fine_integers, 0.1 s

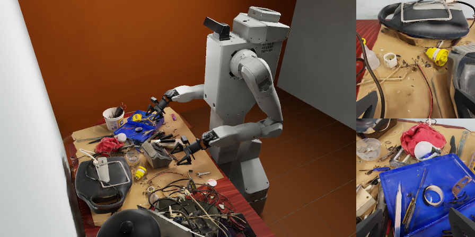R 473 -200 127, 83 33 -45, 37 -93 0, 76. L 451 251 137, 93 2 -35, 2 -100 1, 89. Camera 802 1265 1134, -28 -78 -56, -94 34 0
47328,-19996,12703,-24789,-4690,-15196,7608,45108,25065,13689,-25813,-369,-17814,8928

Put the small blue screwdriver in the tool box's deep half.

49324,-18450,12663,-24132,-6805,-13989,6915,45108,25065,13689,-25813,-369,-17814,8928
